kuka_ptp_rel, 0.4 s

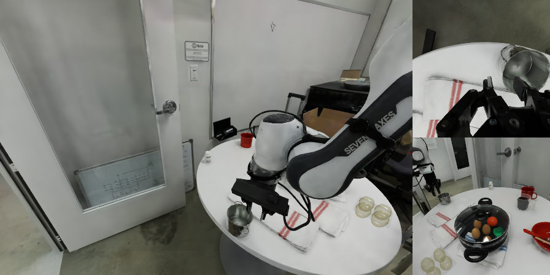R joints 37 55 -4 -99 6 154 100, 539 346 108, 0 1 -100, 94 35 0, 36. Camera 334 707 582, 72 -53 -45, -59 -81 1

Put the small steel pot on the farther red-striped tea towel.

PTP_REL {A1 -0.01, A2 0.31, A3 0.02, A4 0.18, A5 0.02, A6 0.12, A7 0.00}
